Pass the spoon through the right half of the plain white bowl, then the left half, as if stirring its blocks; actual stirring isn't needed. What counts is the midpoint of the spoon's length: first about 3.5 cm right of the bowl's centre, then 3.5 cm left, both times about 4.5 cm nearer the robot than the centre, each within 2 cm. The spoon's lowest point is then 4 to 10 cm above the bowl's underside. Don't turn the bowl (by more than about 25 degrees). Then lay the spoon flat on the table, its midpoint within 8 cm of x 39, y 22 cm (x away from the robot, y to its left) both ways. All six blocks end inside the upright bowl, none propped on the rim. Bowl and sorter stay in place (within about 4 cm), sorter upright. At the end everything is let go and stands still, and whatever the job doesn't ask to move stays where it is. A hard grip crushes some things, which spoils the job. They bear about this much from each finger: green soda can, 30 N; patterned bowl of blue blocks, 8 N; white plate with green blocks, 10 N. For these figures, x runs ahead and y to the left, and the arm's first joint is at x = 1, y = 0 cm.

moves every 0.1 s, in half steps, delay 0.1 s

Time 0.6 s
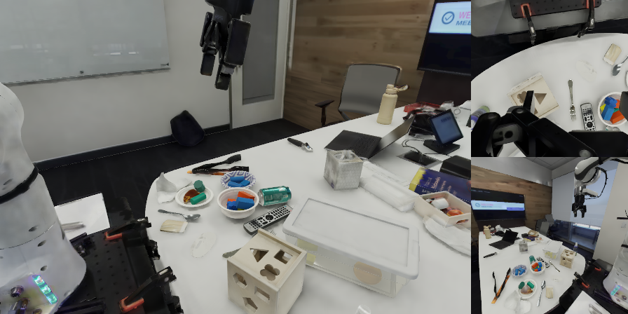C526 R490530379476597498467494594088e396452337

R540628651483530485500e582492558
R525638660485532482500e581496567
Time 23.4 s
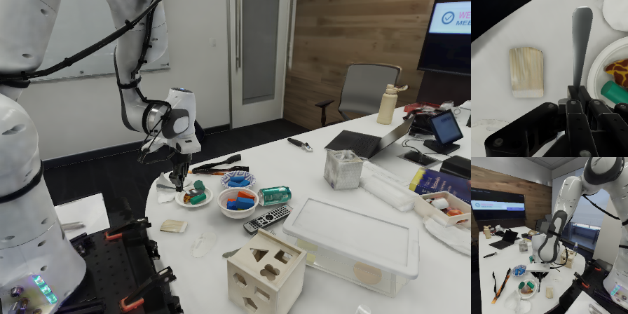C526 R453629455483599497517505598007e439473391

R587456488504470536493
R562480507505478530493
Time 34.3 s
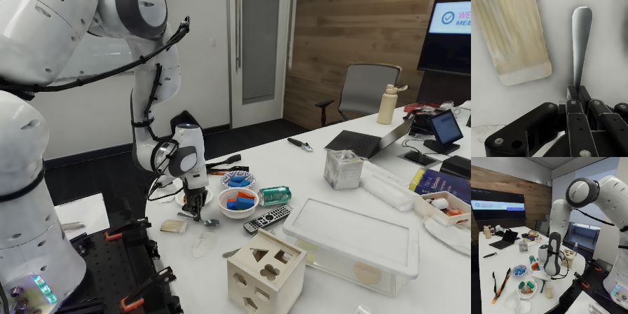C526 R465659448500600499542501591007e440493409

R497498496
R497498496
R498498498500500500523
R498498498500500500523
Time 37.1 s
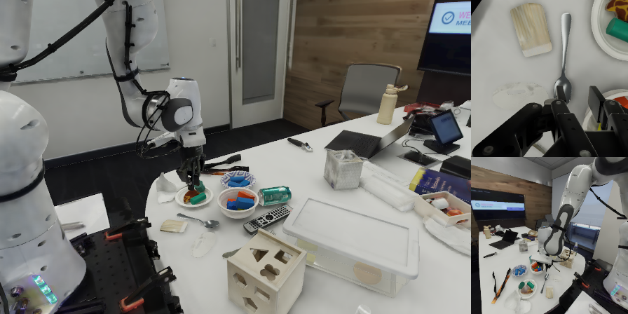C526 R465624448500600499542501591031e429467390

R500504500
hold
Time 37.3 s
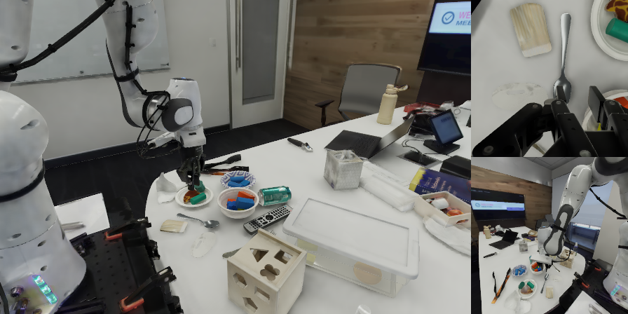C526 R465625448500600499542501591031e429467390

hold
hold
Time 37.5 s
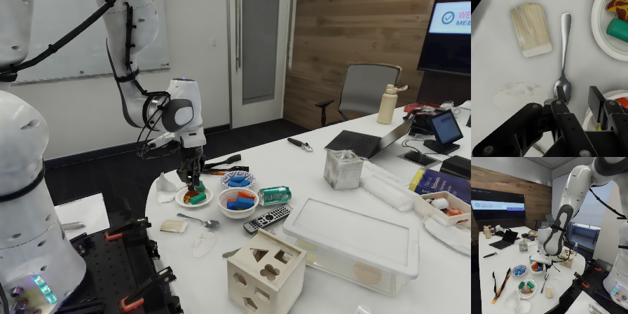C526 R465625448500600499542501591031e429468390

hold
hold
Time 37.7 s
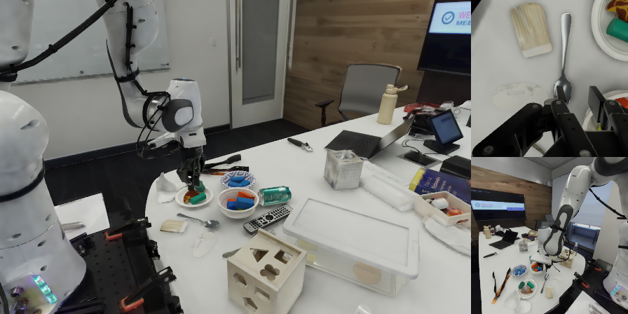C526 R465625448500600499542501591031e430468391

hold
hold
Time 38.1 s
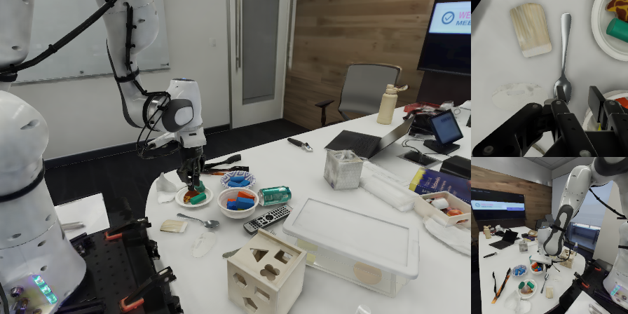C526 R465625448500600499542501591031e430468391

hold
hold
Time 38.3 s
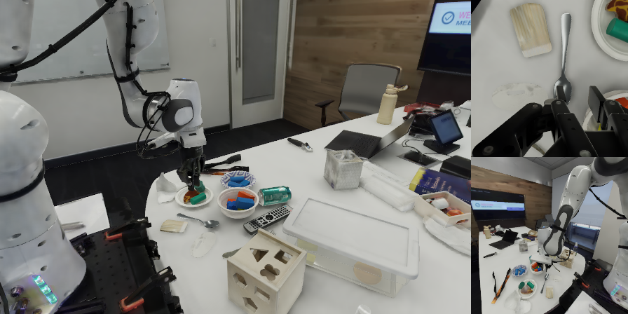C526 R465625448500600499542501591031e430468391

hold
hold
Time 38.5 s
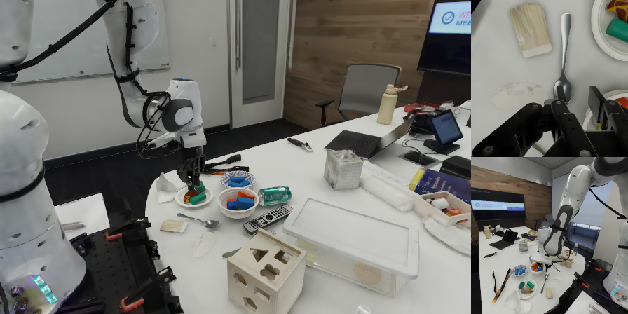C526 R465625448500600499542501591031e430468391

hold
hold
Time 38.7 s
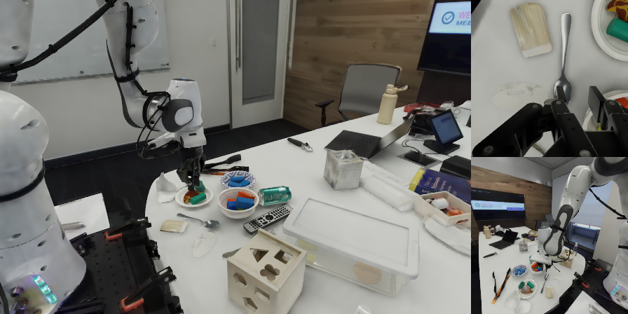C526 R465625448500600499542501591031e430468391

done
